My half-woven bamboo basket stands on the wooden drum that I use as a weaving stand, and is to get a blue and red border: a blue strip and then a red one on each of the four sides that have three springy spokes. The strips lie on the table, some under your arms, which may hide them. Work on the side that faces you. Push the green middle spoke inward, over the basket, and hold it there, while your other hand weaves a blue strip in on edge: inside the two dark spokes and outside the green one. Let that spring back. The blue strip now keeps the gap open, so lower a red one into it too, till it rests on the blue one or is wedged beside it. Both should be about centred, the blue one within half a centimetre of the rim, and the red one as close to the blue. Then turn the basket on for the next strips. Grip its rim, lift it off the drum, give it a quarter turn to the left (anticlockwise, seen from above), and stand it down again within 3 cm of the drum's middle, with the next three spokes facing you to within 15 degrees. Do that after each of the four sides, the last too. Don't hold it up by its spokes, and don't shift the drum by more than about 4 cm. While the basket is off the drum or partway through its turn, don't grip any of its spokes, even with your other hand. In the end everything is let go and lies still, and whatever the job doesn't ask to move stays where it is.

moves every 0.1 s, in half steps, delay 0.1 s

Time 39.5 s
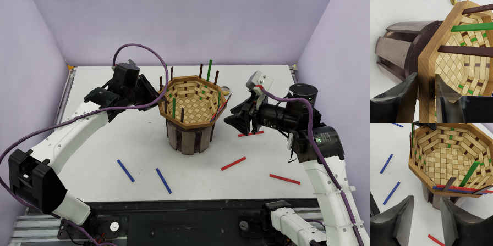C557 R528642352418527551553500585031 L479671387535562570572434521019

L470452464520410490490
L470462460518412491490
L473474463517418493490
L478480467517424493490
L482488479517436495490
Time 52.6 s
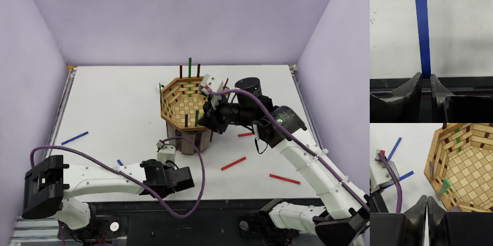C557 R507654354421547539545501589000 L480712328499581559599508491010

R501476504506504502500 L437382535548580540491
R501474503506504502500 L442380539551576543491
R501474503506504502500 L446378545556572545491
R501474503505504504500 L451376549559568548491
R500476500505502504500 L458372553563562550491
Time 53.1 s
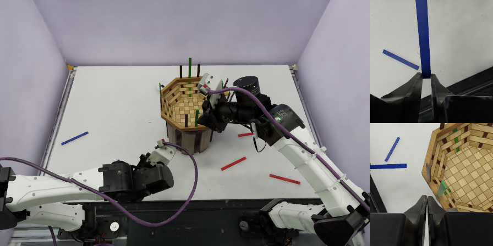C557 R507654355421547540546501589000 L471693332516567573581534451010

R498486499 L463368557567556551491
R499492497 L468366561571548552491
R499494497 L474366563573544553491
R501496498 L478366564573536551491
L482366564575532547491
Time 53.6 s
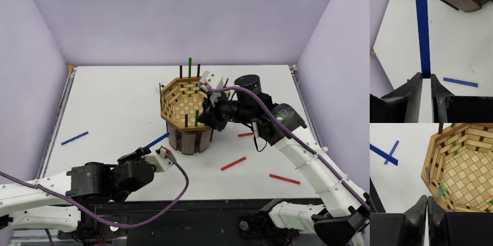C557 R507652355421546541546500589000 L467673340529546584545571446010

L483374562573526540491
L487382557570524535491
L490394552565518527491
L499404544560516521491
L508420539554510515491
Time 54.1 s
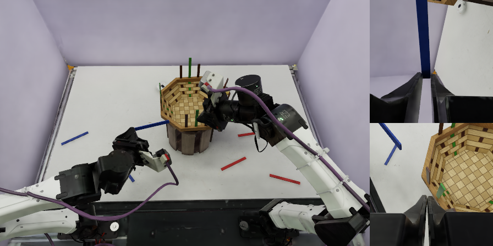C557 R507651355421545541546500589000 L464660350533522592515595472010

L510432533550506509491
L522458529544502507491
L531480526539500505491
L535498521528500504491
L528500516522500499491
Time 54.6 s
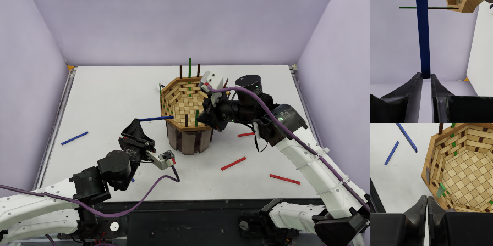C557 R507651355421545541546500589000 L468660356534508594498600492010

L512476508517500489491
L499454504515498480491
L493450502512498479491
L491460501510498484491
L491464501507498486491
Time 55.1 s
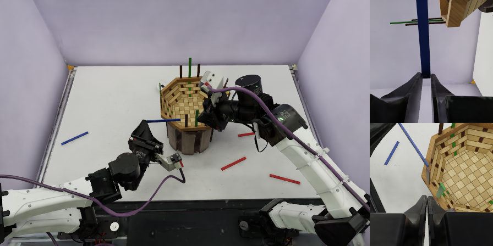C557 R507651355421545541546500589000 L471663358535505594494600497010

L491466501506498487491
L491470501506498487491
L492474499506498489491
L494480498503500492491
L496488499
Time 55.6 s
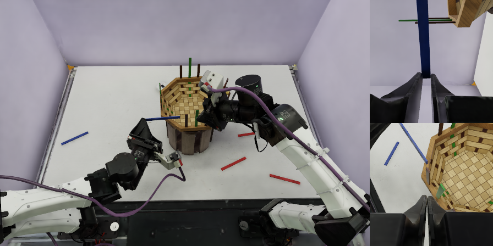C557 R507651355421545541546500589000 L471660358535501594498600500010

L500494500
hold
hold
L501504503
L501508503
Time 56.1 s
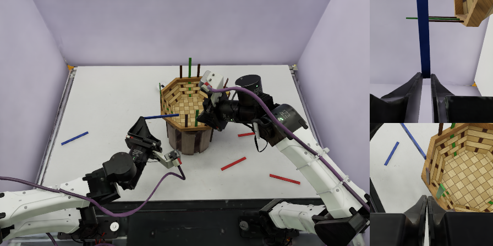C557 R507651355421545541546500589000 L471658357535499594501600501010

L502508501
L502506501
L502504501
hold
hold
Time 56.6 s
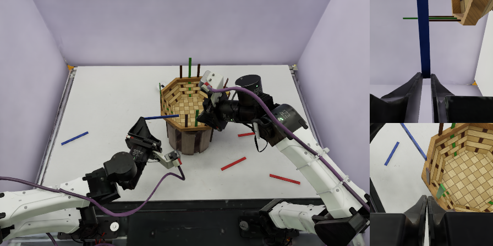C557 R507651355421545541546500589000 L470659358534501594499600500010

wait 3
R494502511 L499498502
R489502519500498500500 L501500503499502502491
R487502536 L498498506
R487502549 L496496505
R492496559 L499496504
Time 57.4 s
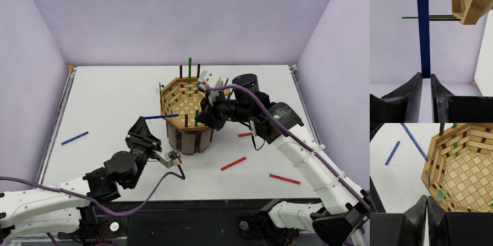C557 R506653357421547539545502589000 L470659358534501594499600499010

R495488564508500503500
R496484554509500503500 L503496499
R497484545508500503500 L501496498
R500482532508500503500 L511494498502500501492
R500480523508500503500 L523492500503498499492
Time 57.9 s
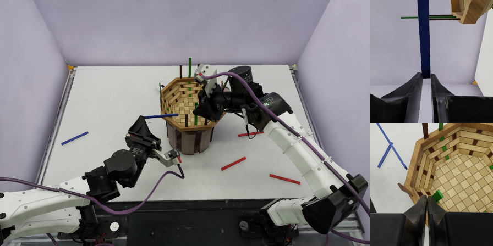C557 R505656365421548539546504589000 L470659359534502594498600499010

R501478515508500501500 L539494499
R500478513508500501500 L546496497
R500478511508502501500 L547492493
R501480509508502501500 L545486492504498495491
R502484507506502500500 L545484499504498495492
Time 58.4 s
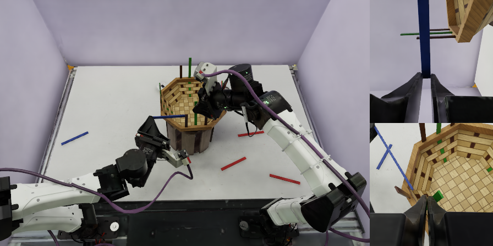C557 R505655366421547539546503589000 L478660359535503594496600498010

R502488507 L545488503504498495492
R502488505 L542492508504498495492
R502486505 L540494512
R502486505 L541490510504496495492
R502488505 L542488508504496495492
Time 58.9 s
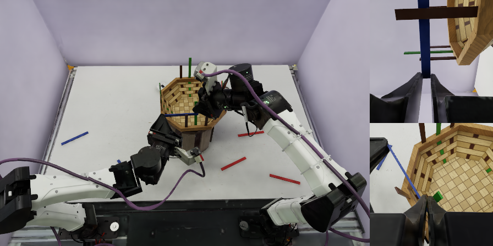C557 R504655366420546539546503589000 L486659361535503594496600498010

R503492503 L542494502503496497492
L540502495
L537520490502496501492
L535532485502498505492
L529534485
